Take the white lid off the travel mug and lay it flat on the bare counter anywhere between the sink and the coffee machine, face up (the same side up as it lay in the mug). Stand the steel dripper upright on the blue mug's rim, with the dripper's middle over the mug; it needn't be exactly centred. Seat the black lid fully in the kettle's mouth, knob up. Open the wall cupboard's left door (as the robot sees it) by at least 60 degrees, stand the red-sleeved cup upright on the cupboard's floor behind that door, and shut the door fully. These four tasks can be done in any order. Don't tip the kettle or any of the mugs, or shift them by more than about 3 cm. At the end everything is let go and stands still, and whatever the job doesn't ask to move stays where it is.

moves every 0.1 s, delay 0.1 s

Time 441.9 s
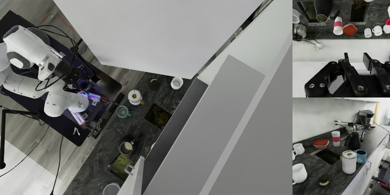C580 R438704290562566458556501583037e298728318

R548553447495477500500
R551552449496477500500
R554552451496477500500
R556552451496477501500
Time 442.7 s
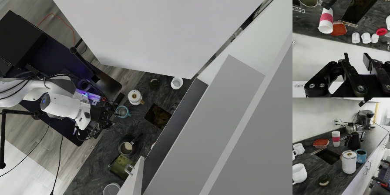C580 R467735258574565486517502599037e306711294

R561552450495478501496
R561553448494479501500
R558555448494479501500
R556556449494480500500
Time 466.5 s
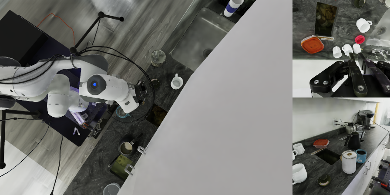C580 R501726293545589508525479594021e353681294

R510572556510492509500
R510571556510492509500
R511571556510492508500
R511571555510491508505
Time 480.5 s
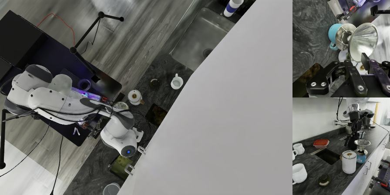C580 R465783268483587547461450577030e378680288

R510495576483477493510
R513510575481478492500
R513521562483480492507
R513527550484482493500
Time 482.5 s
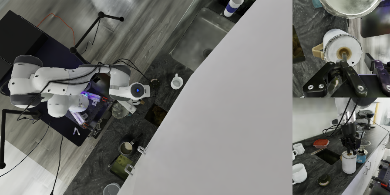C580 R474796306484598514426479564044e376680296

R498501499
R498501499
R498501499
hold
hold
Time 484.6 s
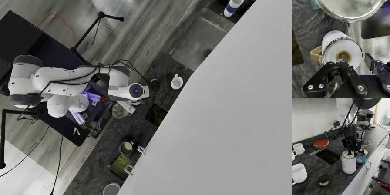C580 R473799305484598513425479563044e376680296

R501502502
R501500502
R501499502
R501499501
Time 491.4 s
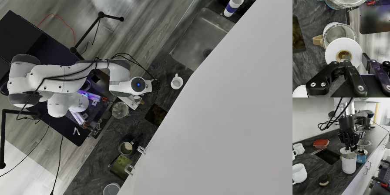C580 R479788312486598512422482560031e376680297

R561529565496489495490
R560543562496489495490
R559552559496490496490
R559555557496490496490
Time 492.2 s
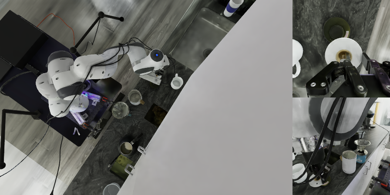C580 R511811347497600503408496538031e412693306

R533549531497497498490
R520542517
R512534507
R508524503
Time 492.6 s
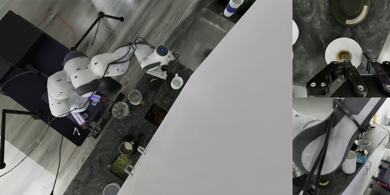C580 R519826356499600501406498533031e424703311

R505517502
R503509501
R502504500
R501503500
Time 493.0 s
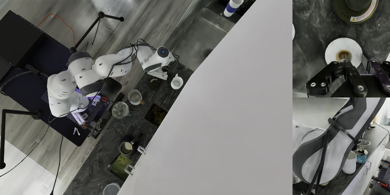C580 R520830357499600501406498533031e427706312

R501503500
R501503500
R500503500
R500503500
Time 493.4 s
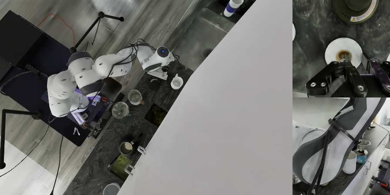C580 R521830357499600500406499534031e427706312

R500503500
R500503500
R499503500
R499503500
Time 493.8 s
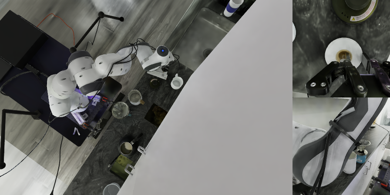C580 R521830357500600500406500535031e427706313

R499503500
R499503500
R499503500500500500514
R499502500500500500511
R499502500500500500511
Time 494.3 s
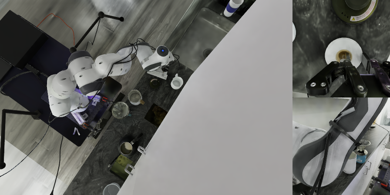C580 R521830357500600500406500535034e427706313

R499501500500500500505
R500497500
R500497500
R500484500
R500470500
R498456495500499500500
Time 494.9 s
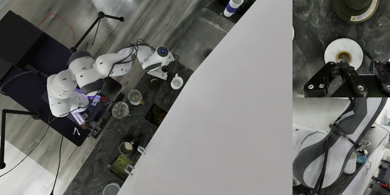C580 R521831357500600500406500535042e427706313

R494444490499497501500
R484446470496493502510
R477452452493489504510
R472463438492486504517
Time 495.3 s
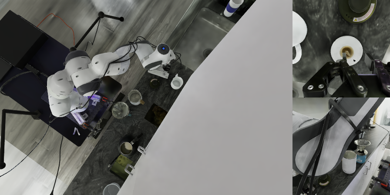C580 R523821355501600498406502533049e424703311

R468471431491485505509
R470478441493487505509
R472481453494489504500
R477484471496492503500
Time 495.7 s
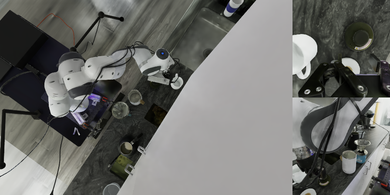C580 R519815336500599490402502521063e418697307

R480485484498494503500
R483486491499496503500
R485487493499497502500
R486487494499497502500
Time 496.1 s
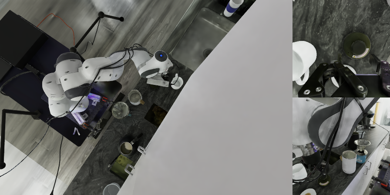C580 R517815333500599488402502518063e416695306

R487487494499497502500
R488488494
R492491496
R495495498
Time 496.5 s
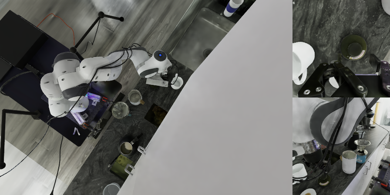C580 R515812332499599487401501516063e414694305

R498499500
R500502502
R501503502
R502503502
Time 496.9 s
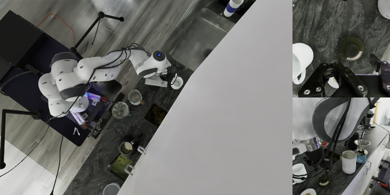C580 R513811331498599487401500515063e413693305

R503502502
R503502502
R503502502
R503502502
R503502502
R503502502
R503514501501499500500
R503526501501498500500
R503535500
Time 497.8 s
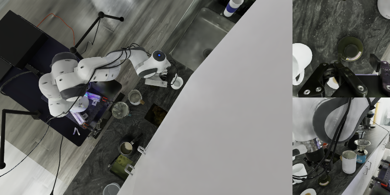C580 R513813331497599487401499515063e414694305

R503539498
R503534497
R503527496500498498500
R503515496499498498500
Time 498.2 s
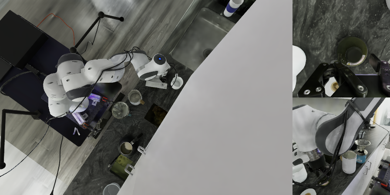C580 R513823332496599488401498515063e418697305

R502506496499498498500
R502501497499498497500
R503499497499498497500
R502499497499498497460
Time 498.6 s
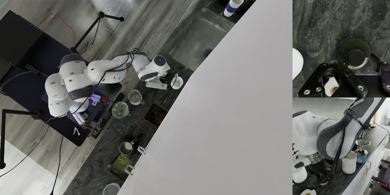C580 R513826331496599488401498514063e420698305

R502500497499498498460
R500500497499499498460
R499500498500499499460
R499499498500500499460
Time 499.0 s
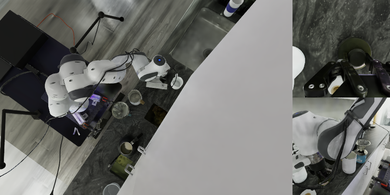C580 R514826331498599488401499513039e420698305

R499499498500500499462
R498486498500500500462
R498472498500500500462
R496453488
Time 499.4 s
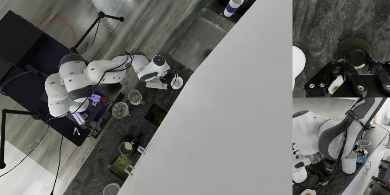C580 R514825331499599488401500513038e419697305

R491438478
R484428461
R477425450501502502490
R470430441501502503490
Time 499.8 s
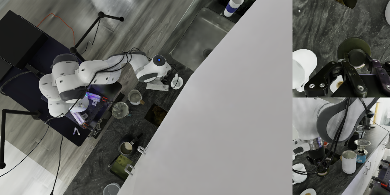C580 R515808321501599486401503512038e410691302

R465437436502502503490
R459450432502502503490
R456459430503502503490
R452471428503502503490
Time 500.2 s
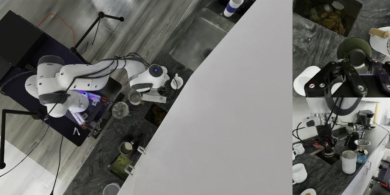C580 R509793301501599485401503514038e398685297

R451478428503502503490
R450483429503501502490
R450485431504501502490
R452486431504501501490
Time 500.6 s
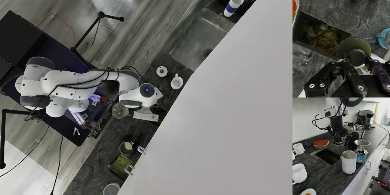C580 R497787275499599484401501515038e386681294

R454486431504501500490
R457486431503501500490
R459485430503501499490
R461484429
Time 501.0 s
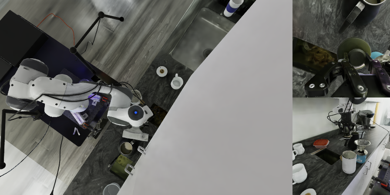C580 R484785251497599486401500517038e377680292

R463482427
R467481432
R472479438501500500490
R482480453
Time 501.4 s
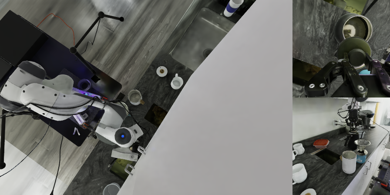C580 R471782227498599488402500518038e372680290

R490482465
R497486482
R500490492
R502492498
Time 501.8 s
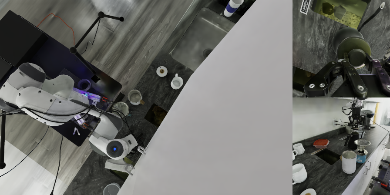C580 R467778217500599487402502518038e371680289

R502493499
R502493499
R502493499
R503494499
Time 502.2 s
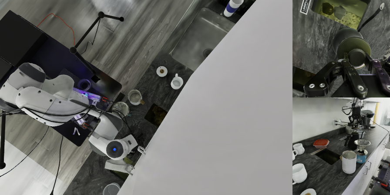C580 R467778216499599487402501518038e371680289

R503496500
R503499500
R503501501
R502502502
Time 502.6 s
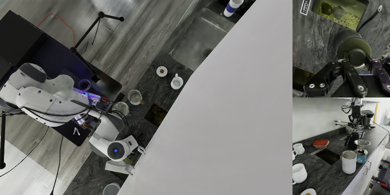C580 R467776216498599488402500518038e372680289

R502501502
R501500502
hold
hold
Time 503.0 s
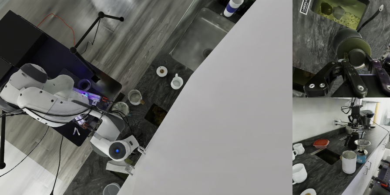C580 R468777216497599488402499517038e373680289

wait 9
R499507504500501501490
R499515506500501502490
R499522508
R500527507500501503490
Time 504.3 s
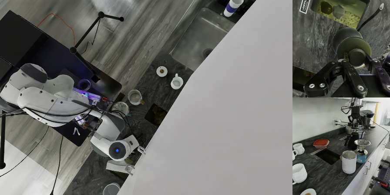C580 R467778217497599488402499517038e373680288

R502527504
R504525500
R505521498
R504519497
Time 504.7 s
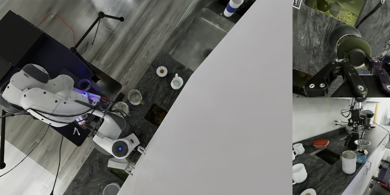C580 R466783219493599490402495517038e375680288

R504517497
R504516497
R504516497
R504516497
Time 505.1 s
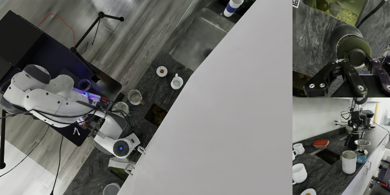C580 R467786219493599490402495517038e376680287

R503513497
R503511496
R503510497
R503510497
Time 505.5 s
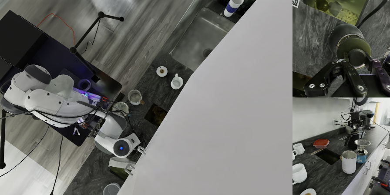C580 R467788219493599490402495517038e377680287

R503510497
R503510497
R501510497
R500509498
R499507499
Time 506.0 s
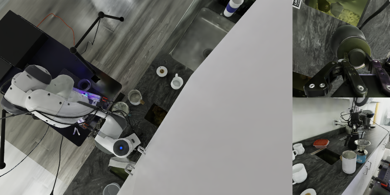C580 R468789219495599489402497518038e377680287

R499503498
R499502498
R499502498
R499502498
R499502498
R499502498
R499502499
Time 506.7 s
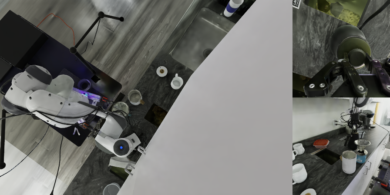C580 R468790219495599489402497518038e378680287

R499502499
R498502500
R498502500
R498502500
R498502500501500500524
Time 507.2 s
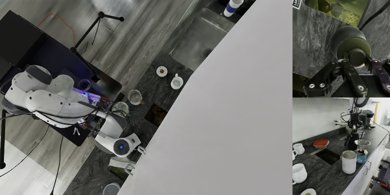C580 R468790218495599488402497518038e378680287

R498501500501500500524
R499501500501500500524
R500498499500500500517
R501496499500500499507
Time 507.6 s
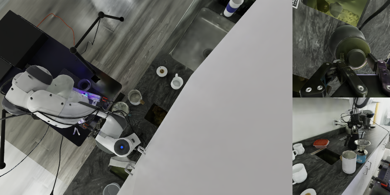C580 R467791219494599489402496518058e378681287

R502494499
R501494499
R501494499
R502484500
R502473502
R501458505500500499505
R498445509501500500505
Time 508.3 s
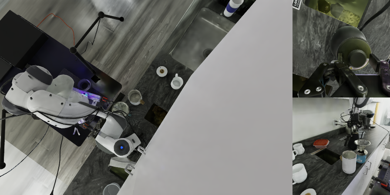C580 R468788218495599488402498518063e377680287

R495440513501499501519
R493440515501499501515
R492451515501499501519
R492462513501499502510
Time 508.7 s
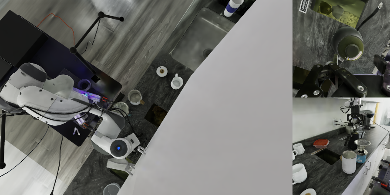C580 R468774219496599488402499519080e372680289

R493477511501499502507
R495487509
R497493508
R497494508501499503500
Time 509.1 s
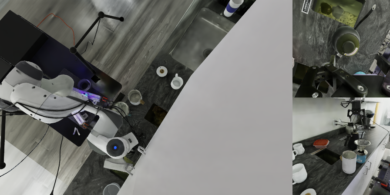C580 R467768220497599488402499519089e369680291

R497494508
R498494506
R499495503
R499497501
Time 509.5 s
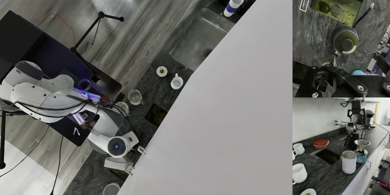C580 R466767222495599488402497518089e369680291

hold
hold
hold
hold
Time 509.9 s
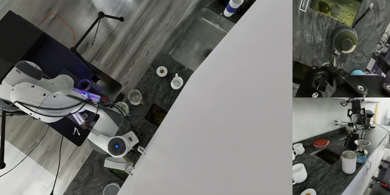C580 R466766222494599488402496518089e368680291

hold
hold
hold
hold
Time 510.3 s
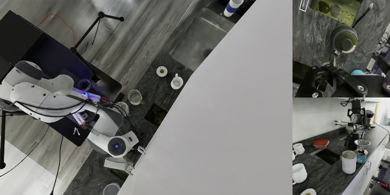C580 R466766222494599488402496518089e368680291

hold
hold
hold
hold
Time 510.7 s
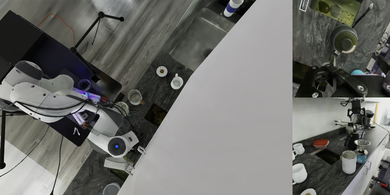C580 R466766222494599488402496518089e368680291

hold
hold
